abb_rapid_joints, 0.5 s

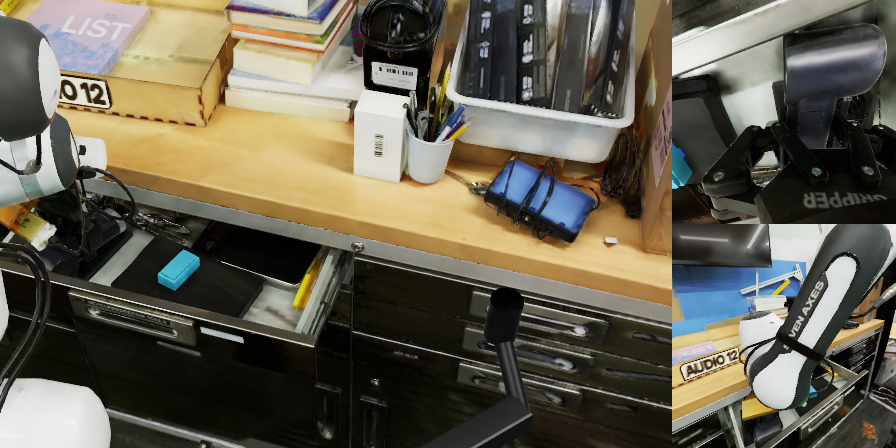R joints 19 16 7 -135 -13 155 55, 472 234 230, 6 -1 -100, 31 95 1, 48. Camera -283 -451 1204, 67 22 -70, 31 -95 0
MoveAbsJ [19.2,16.3,6.5,-134.9,-13.3,154.8,55.3], vmax, fine, tool0;
g_MoveTo 48.2;

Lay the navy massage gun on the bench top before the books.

MoveAbsJ [22.9,13.6,3.2,-133.5,-11.2,148.4,81.0], vmax, fine, tool0;
g_MoveTo 7.6;
